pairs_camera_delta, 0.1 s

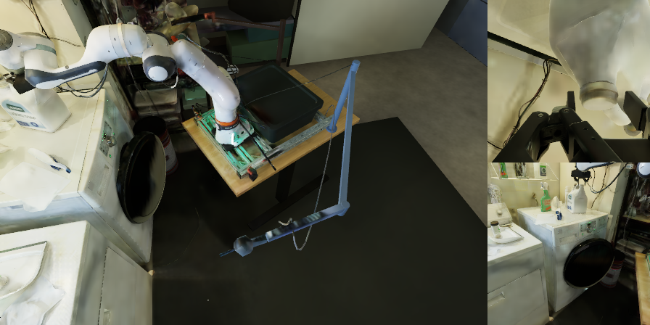R -909 -351 1142, -44 9 89, -73 55 -42, 54. Camera 965, 0 -60 -80

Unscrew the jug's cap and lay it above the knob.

position x=+0 y=+0 z=+0 grip=-4
